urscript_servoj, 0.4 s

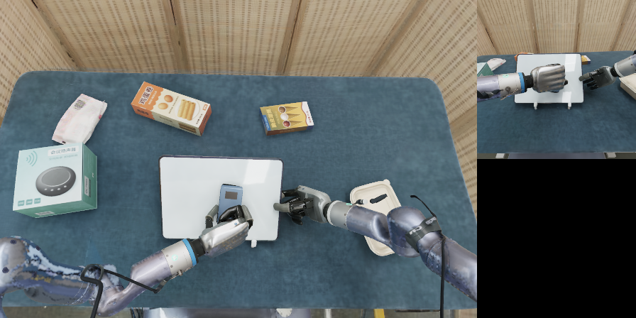R joints 57 -80 7 -62 23 -21 -2, 418 -102 85, 6 99 10, 63 4 -78, 5, tips -20 100 105, -40 109 134, -45 75 99, -54 73 77, -71 74 70. L joints -72 -95 13 -88 71 65 91, 396 12 107, 75 4 -66, 4 -100 -1, 54, tips -1 90 124, 14 135 150, 23 79 88, 35 78 70, 53 83 64. Camera 235 -2 847, 37 0 -93, 5 -100 2
servoj([0.9934, -1.3925, 0.1146, -1.0846, 0.3945, -0.3599, -0.0292]) # right
rq_move(242) # right
set_thumb([-0.020, 0.100, 0.105]) # right
set_index([-0.040, 0.109, 0.134]) # right
set_middle([-0.045, 0.075, 0.099]) # right
set_ring([-0.054, 0.073, 0.077]) # right
set_little([-0.071, 0.074, 0.070]) # right
servoj([-1.2572, -1.6590, 0.2292, -1.5408, 1.2479, 1.1258, 1.5890]) # left
rq_move(116) # left
set_thumb([-0.001, 0.090, 0.124]) # left
set_index([0.014, 0.135, 0.150]) # left
set_middle([0.023, 0.079, 0.088]) # left
set_ring([0.035, 0.078, 0.070]) # left
set_little([0.053, 0.083, 0.064]) # left

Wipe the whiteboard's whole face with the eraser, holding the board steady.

rq_move(255) # right
servoj([-1.4280, -1.5086, 0.1530, -1.4856, 1.2270, 0.9741, 1.3684]) # left
rq_move(141) # left
